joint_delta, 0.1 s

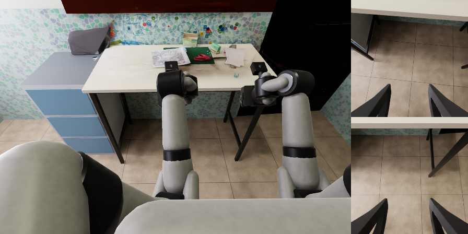R joints -2 8 6 -131 29 89 19, 560 -216 82, 65 -1 -76, 1 -100 1, 51. L joints 10 -24 -21 -128 -16 88 18, 558 71 90, 66 7 -74, 10 -100 -1, 45. Torso joints 507. Base. Camera 62 60 502, 70 0 -71, -1 -100 -1

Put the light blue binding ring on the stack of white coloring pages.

R501497500501500500500502 L513487487505485490500501 T520 B500500500
